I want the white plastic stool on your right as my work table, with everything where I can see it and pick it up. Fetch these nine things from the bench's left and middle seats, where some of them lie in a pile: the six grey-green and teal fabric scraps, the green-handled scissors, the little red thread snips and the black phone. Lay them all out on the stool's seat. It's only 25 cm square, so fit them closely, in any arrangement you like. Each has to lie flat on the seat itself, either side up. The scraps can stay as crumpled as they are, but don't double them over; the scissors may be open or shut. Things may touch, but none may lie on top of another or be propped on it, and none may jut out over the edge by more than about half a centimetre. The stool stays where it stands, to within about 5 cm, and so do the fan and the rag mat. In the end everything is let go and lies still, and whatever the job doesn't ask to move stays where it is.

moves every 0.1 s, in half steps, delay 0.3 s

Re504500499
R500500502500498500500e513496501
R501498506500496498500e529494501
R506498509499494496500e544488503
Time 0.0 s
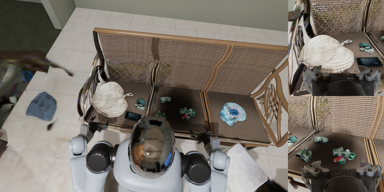C560 R593782350485556581598501517102e572744204 L431785366528558577594498467102e435752221

R505498511497490497500e557484506
R507498513497488495500e570480509
R509496518496488493500e580472513
R507496521496486493500e589466519
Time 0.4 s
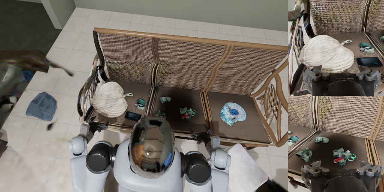C560 R593781351482557580597500522102e579741205 L431785366528558577594498467102e435752221

R504496524496484493500e597460525
R505496528496482493500e601454534
R502494532494480491500e606448546
R499492537494480491500e609440557
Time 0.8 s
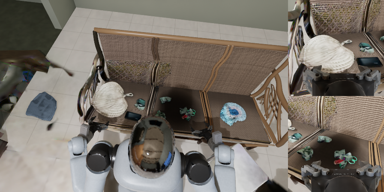C560 R594780356477559577595496532102e597735209 L431785366528558577594498467102e435752221

R494492541494480491500e608434568
R488494544491480490500e603428581
R481494548491478490500e598424595
R471494550491476490500e589420608
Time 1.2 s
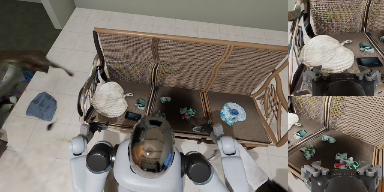C560 R593778363469564571589494545102e618724220 L431785366528558577594498467102e435752221

R466496554491478490500e577418619
R456496556491478490500e565418628
R446498555491476490500e551418638
R435500555491476490500e537418647
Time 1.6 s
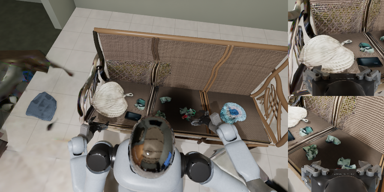C560 R587776374463570561581492559102e635708241 L431785366528558577594498467102e435752221

R424504552489478490500e520422654
R415510546489478490500e502426656
R412512543491476488500e485430656
R403514539491478488500e470436654
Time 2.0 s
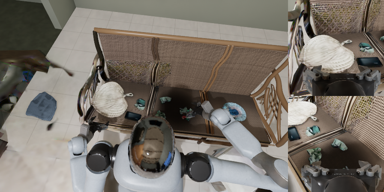C560 R573776385458576550570492571102e643692269 L431785366528558577594498467102e435752221

R393518533491478490500e455444651
R388522522492478492500e441452645
R386526516492480492500e431458635
R386528506491480490500e420466627
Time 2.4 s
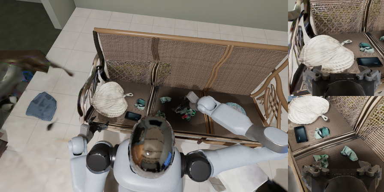C560 R553778392457582538557493582102e638679300 L431785366528558577594498467102e435752221

R384528498492482492500e414472616
R386530491492482492500e408478603
R391532484494482493500e405484592
R394530479494484493500e406490579
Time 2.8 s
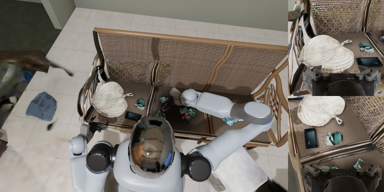C560 R529783393457586527546495589102e623672325 L431785366528558577594498467102e435752221

R402530473494486493500e410494568
R410528471497488495500e415496556
R420524470497488495500e421498547
R431522470495490495500e429500538
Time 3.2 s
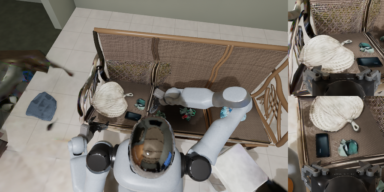C560 R508789389459589518535498593102e605669342 L431785366528558577594498467102e435752221

R442518475497492497500e441502529
R455516478500494498500e454502522
R467512484498496499500e465502515
R482506492e480502509
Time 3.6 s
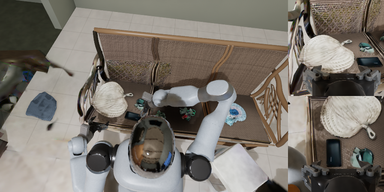C560 R494794383460591512529500596102e592668350 L431785366528558577594498467102e435752221

R494502500e493500504
hold
hold
hold
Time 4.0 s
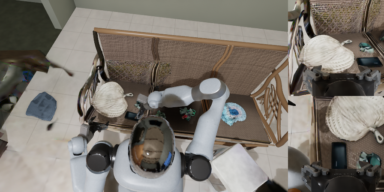C560 R489795380461591511527500596102e585669353 L431785366528558577594498467102e435752221

hold
R493528506500500500491
R488554509500500500491
R485582508500500500481
R482596509500500500485
R483582504500500498490
R484564504e486566512
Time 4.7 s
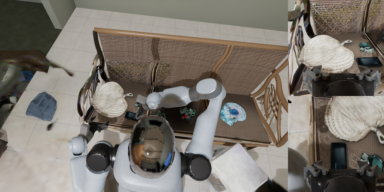C560 R487804382460591511527500596091e582675356 L431785366528558577594498467102e435752221

R483548506e494560508
R480544503
R488526503498500500465
R494508501500500500465
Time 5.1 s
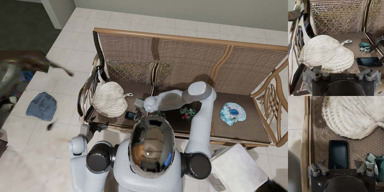C560 R483818383461591511527500596081e577686359 L431785366528558577594498467102e435752221

R501500504502500500475
R500500500500500500482
R500500498500500500482
R500500498500500500482
